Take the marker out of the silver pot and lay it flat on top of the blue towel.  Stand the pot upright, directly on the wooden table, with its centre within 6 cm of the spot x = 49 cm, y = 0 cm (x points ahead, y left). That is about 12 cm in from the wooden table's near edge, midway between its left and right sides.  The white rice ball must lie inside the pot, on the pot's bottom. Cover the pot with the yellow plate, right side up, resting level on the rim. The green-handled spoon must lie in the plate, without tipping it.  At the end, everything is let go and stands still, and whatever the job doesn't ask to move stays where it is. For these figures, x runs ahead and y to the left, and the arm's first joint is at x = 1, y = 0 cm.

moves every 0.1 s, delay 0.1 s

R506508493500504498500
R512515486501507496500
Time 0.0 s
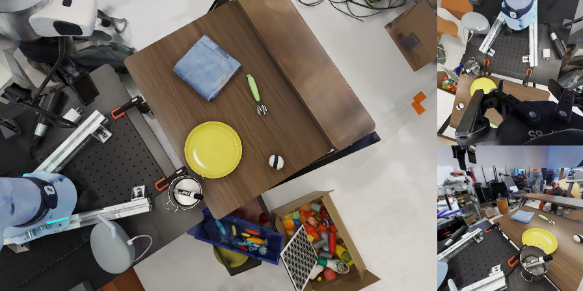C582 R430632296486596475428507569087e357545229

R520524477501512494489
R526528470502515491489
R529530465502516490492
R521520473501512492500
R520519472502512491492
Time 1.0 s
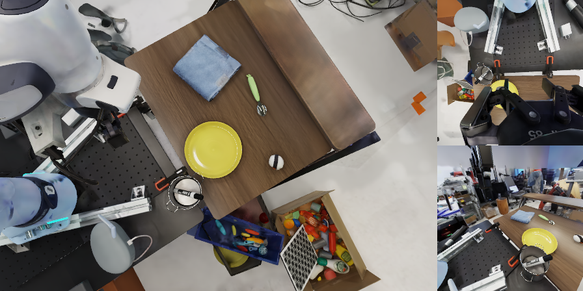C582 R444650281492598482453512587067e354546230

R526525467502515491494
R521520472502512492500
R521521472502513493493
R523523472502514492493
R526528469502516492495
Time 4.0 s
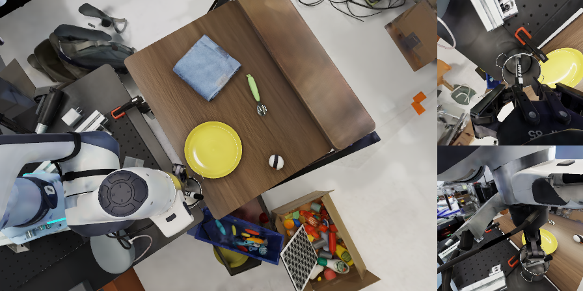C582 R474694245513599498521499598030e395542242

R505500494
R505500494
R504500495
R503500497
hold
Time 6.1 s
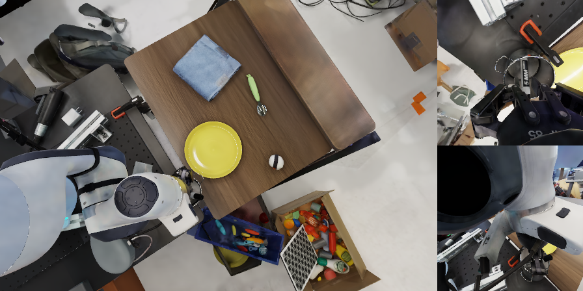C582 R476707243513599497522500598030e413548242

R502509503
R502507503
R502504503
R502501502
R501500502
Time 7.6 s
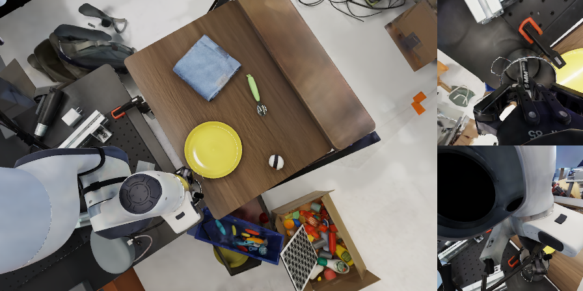C582 R477710244513599497521500598016e417550244

hold
hold
hold
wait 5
R501495499
R502490499
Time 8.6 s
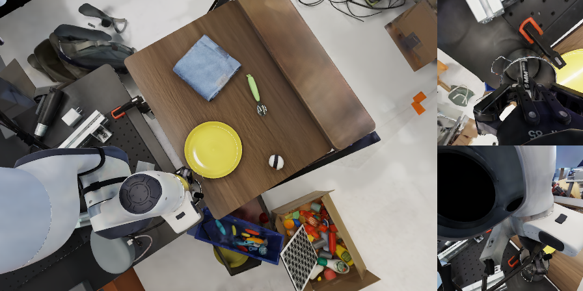C582 R477710244513599497520500598016e416550243

R505481498
R507472497
R509459495
R510448494
R509441495
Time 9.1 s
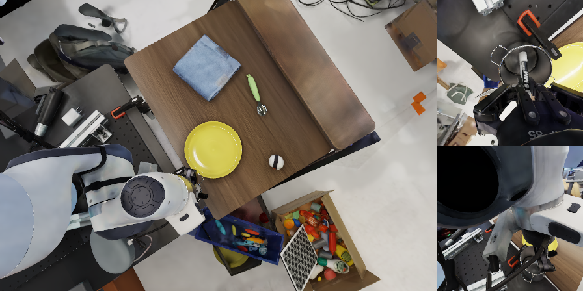C582 R480704244515599498519499598016e412548242

R508438496
R506441511501501505490
R506445526502502508490
R503462541503502510490
R501478552503501511490
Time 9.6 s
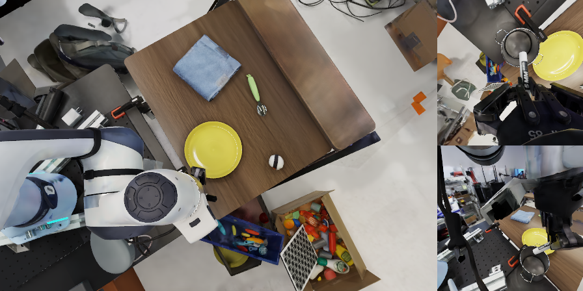C582 R487685245512599497520501598016e396542243

R499493557504502511490
R497500546503503510490
R498506545503503510490
R498509547503503511490
R498511553504504512490
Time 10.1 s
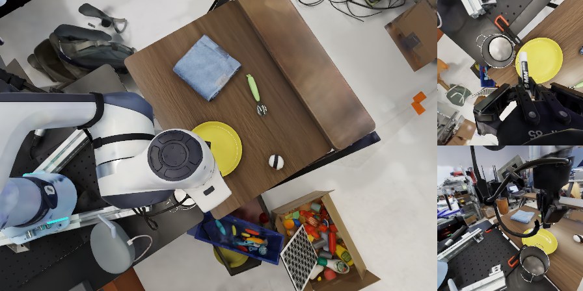C582 R488682260503600498518501598016e396543245

R498509546504504510490
R498510547503504511490
R498511548503503511490
R498513553503503512490
R497511545503503511490
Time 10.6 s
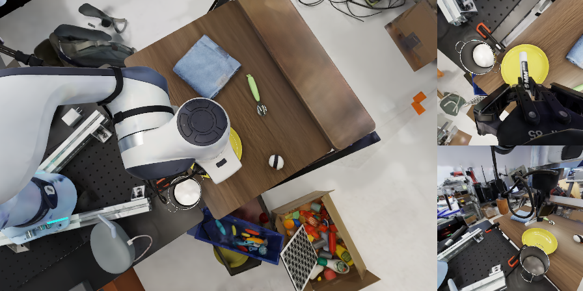C582 R489685274494600501518500598016e405545248

R496512547503504511490
R496513548503504512490
R496514553503504512490
R496512545502504511490
R495513547502503511490
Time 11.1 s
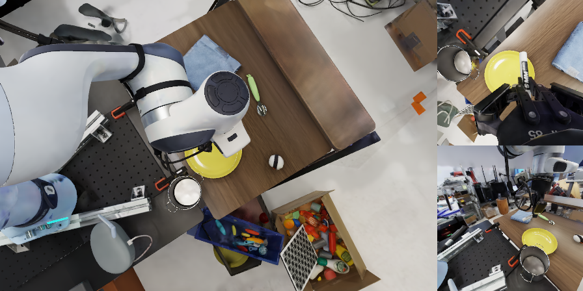C582 R490690288485599503519499598016e415550252

R495514548502503512490
R494516553502504513490
R494513545502504511490
R494514547502503511490
R494515548502503512490
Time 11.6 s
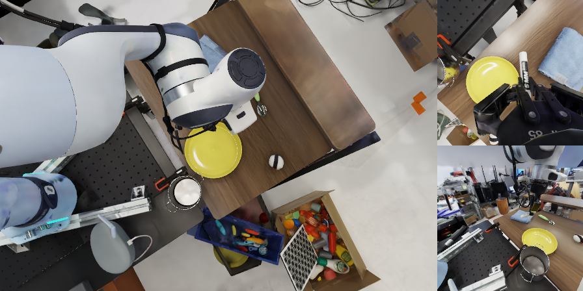C582 R490695302477597505519499598016e424556256

R494516553502503513490
R494513545501503511490
R493515546501503512490
R493516548501503512490
R493518552502503513490
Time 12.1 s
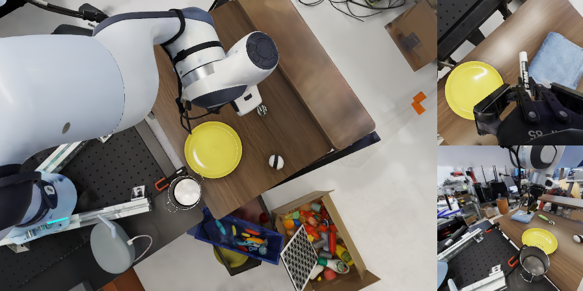C582 R491701315468594507519499598016e433564260

R493515545501503511490
R492517546501503512490
R492518547501503513490
R492519552501503513490
R492516544501503511490
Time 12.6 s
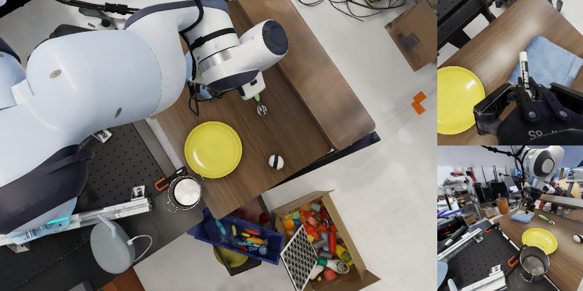C582 R491707329459591510520498598016e441575266

R492517543500503511490
R491516539500503511490
R491515537500502511490
R490514534500502510490
R490510528500502508490
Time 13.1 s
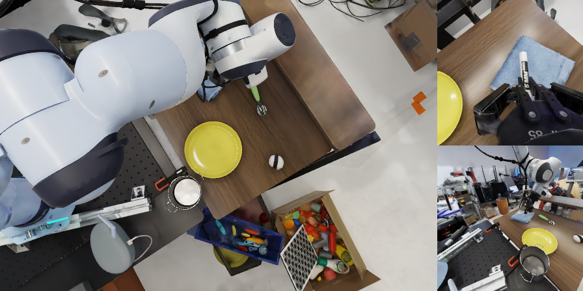C582 R492714340452587512520498598016e446586271

R489510523499502507490
R489508518499502507490
R488508516499502506490
R488508515499502506490
R487506514499502506490
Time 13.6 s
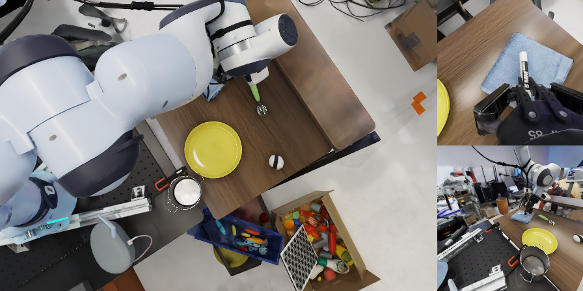C582 R493718343450586512521498598016e449593273

R486506513499502505490
R486506512499501505490
R486504512499501505490
R486502512499501504490
R487500512499501504490
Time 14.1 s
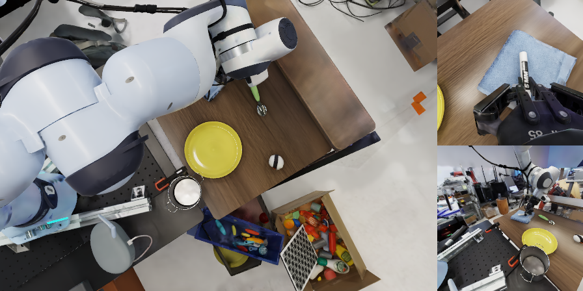C582 R493721344449585513521498598016e450596273

R487499511499501504490
R487498511499501504490
R486499511498501504490
R488499509498501504490
R493500505498501502490
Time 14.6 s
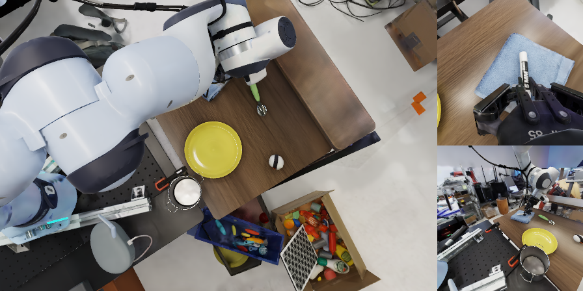C582 R490721346447584513522498598016e449596274

R498500501
R501500498
R502500497
R501500497
hold
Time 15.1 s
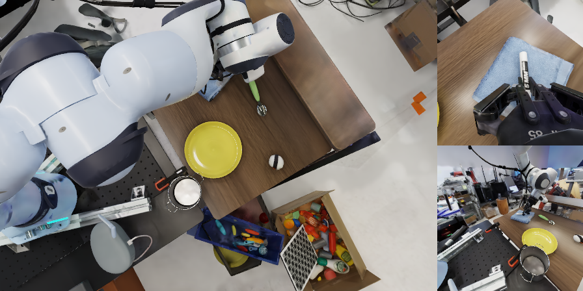C582 R489721347446584512522500597016e449597276

hold
hold
hold
R499499500500500500518
R499499500500500500518
R499499500500500500518
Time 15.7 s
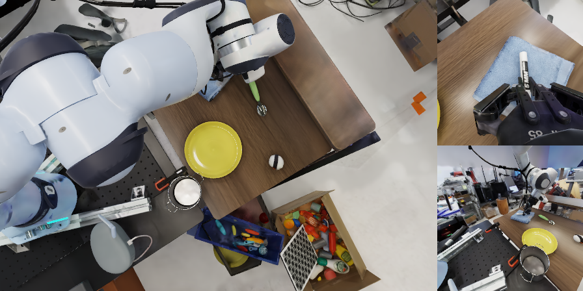C582 R490721347446584512523500597021e449597276

R499499500500500500509
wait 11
R502489498500499500500
R504479497
R505470482503492496500
R504466467505486493500
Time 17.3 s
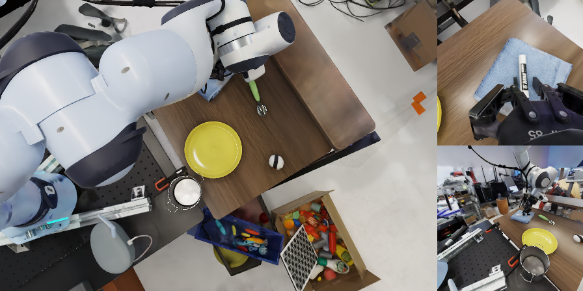C582 R490719347447584512522500598034e448595275

R501469453506482491500
R499474445506480490500
R498481451506482490500
R496485452505482490500
R496486452505480489500
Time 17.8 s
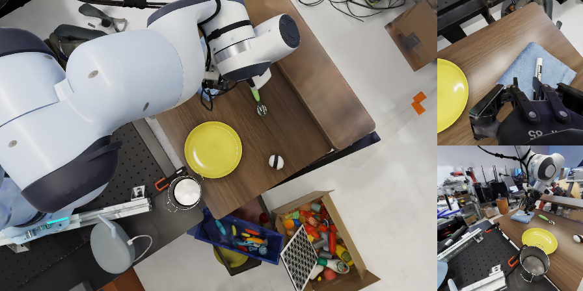C582 R491709333451586509504492600034e445582269

R497488458505482490500
R498487456505481489500
R499487454505480489500
R500488458504481490500
R500487456504481490500
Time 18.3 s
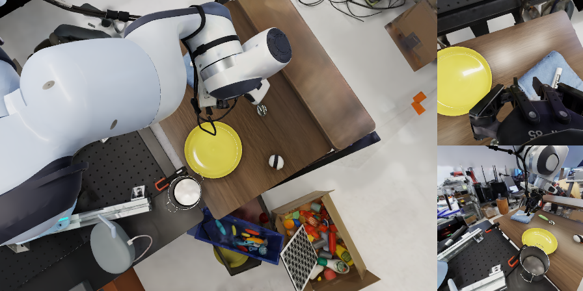C582 R489705317457590504483488598034e439571262

R501486455505480489500
R501488459504481490500
R501487457504480490500
R501487455504479490500
R502488460503480490500
